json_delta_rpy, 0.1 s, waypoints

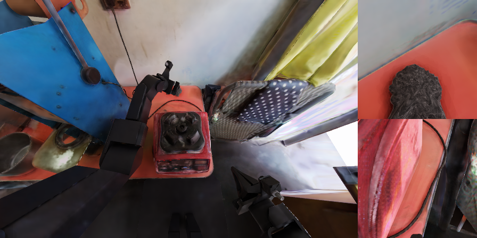R 255 -146 892, 86 26 -44, 29 -96 0, 0. L 701 63 829, 65 -43 -63, -55 -84 1, 84. Base. Camera 219 26 1277, 50 0 -86, 0 -100 0

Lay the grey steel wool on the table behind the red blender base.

{"right": {"position": {"x": 0.4, "y": 0.4, "z": 0.7}, "rotation": {"roll": 0.0, "pitch": 0.5, "yaw": 0.0}}, "left": {"position": {"x": -20.0, "y": 18.0, "z": 50.0}, "rotation": {"roll": -3.0, "pitch": -4.1, "yaw": 4.8}, "grip": 0.85}, "base": {"forward": 0.0, "left": 0.0, "turn_left": 0.1}}
